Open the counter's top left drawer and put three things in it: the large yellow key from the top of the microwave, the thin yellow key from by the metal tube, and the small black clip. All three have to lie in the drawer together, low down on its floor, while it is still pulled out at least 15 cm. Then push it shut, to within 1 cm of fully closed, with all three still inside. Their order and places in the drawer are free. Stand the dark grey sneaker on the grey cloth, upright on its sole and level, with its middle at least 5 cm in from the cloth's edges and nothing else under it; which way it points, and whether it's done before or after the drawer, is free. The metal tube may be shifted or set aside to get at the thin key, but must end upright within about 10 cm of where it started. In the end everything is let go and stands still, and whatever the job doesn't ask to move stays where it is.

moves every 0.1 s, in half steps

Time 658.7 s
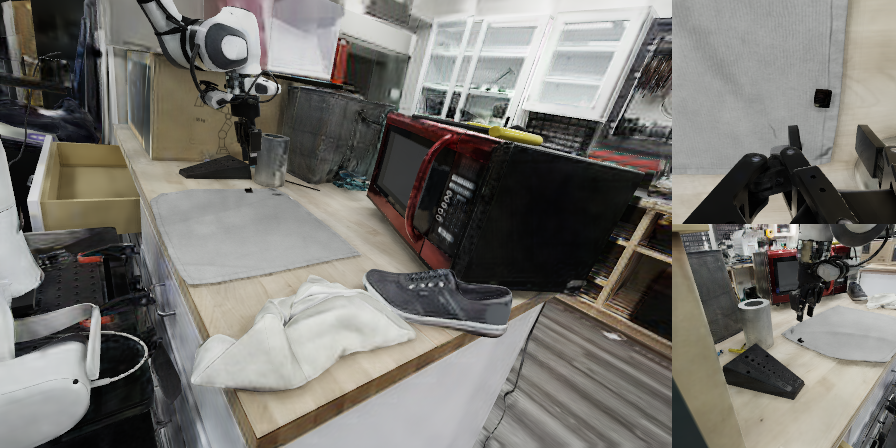C522 R451557472512599507445501584045e387437378

R517508506
R513506504
R510506502
R510508502
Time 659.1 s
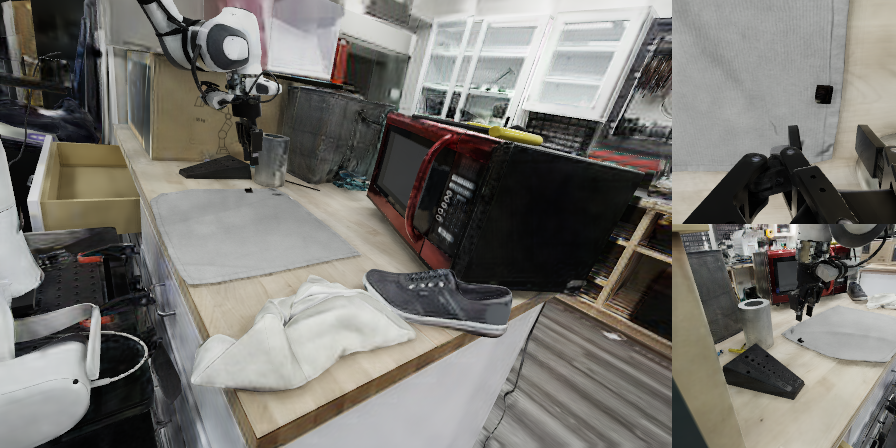C522 R451557472513599507446501584045e388437379

R508508503
R506506501
R504504501
hold
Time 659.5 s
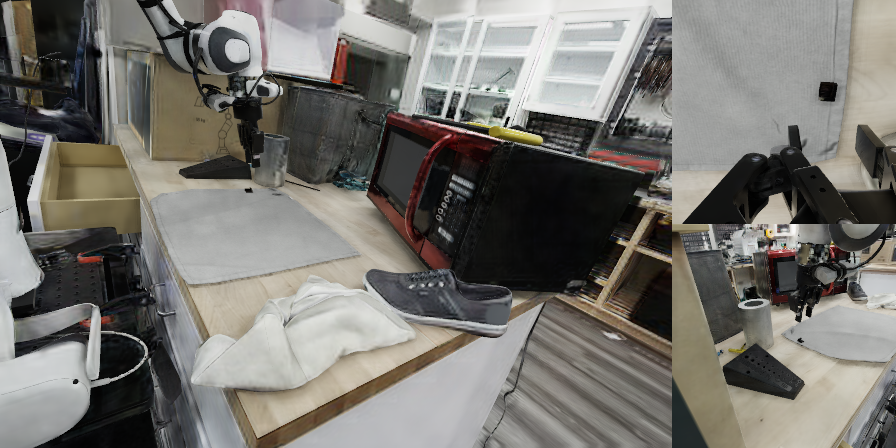C522 R453558473514599507446502584045e389437379

hold
hold
hold
hold
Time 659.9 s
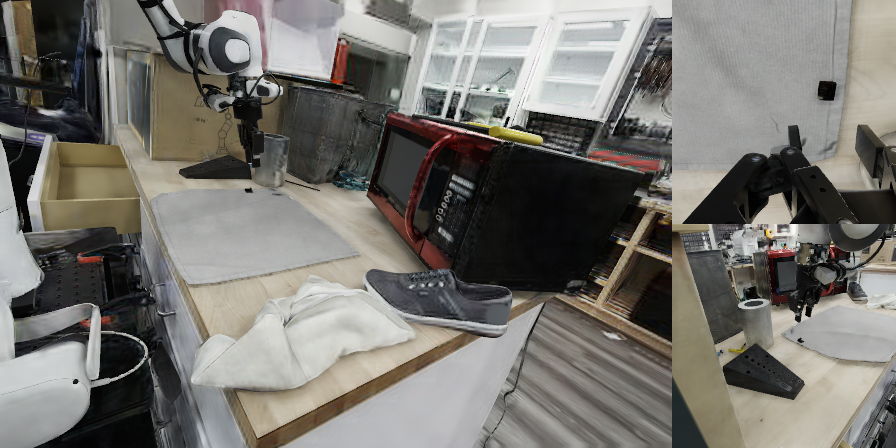C522 R453558473514599507446502584045e389437380

hold
hold
hold
R494520503495504509485
R489542508490506518485
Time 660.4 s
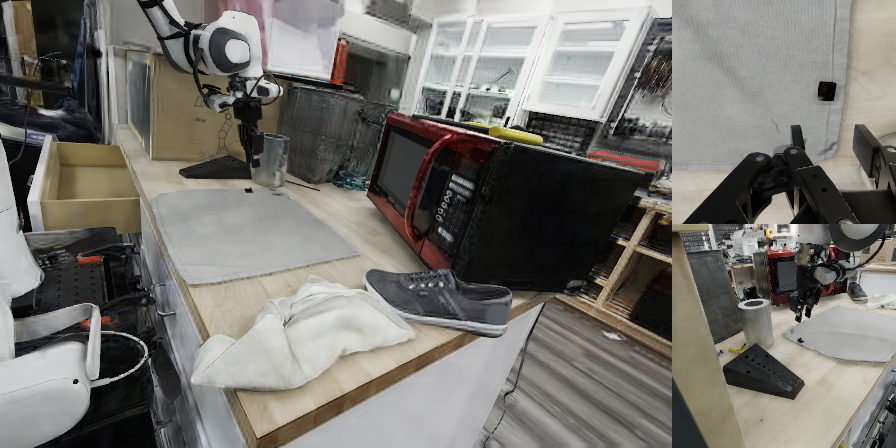C522 R452559473514599506447502585036e390438380

R486570512487508524488
R482588515486510528500
R484586516488508526500
R486576514491506520500
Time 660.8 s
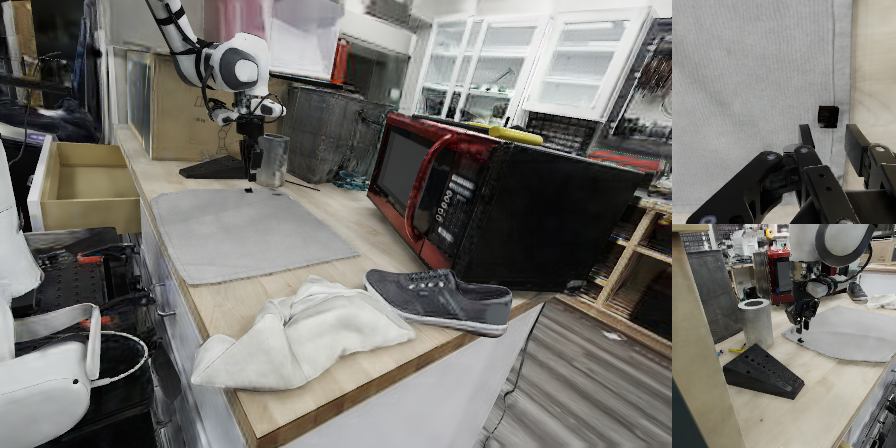C522 R451571474505600501449502586029e397442386

R490556512494504515500
R491540507496504511500
R493524505497504507500
R493518505
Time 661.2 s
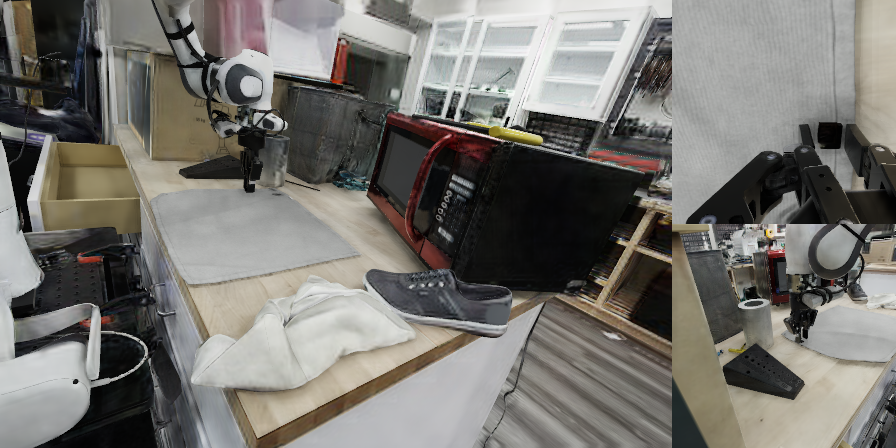C522 R451578475501600498450502587029e402445390

R494510503
R496504503
hold
hold
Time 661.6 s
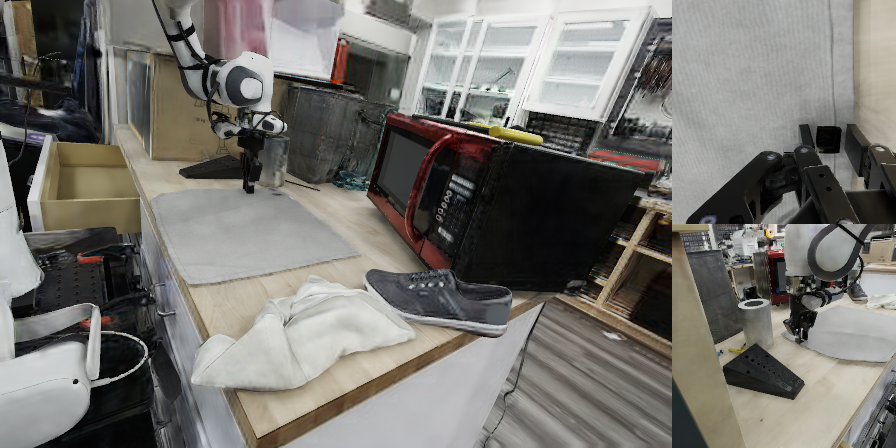C522 R450578475500600498451502587029e403445391

hold
hold
R496502501500500502471
R496502501500500502471
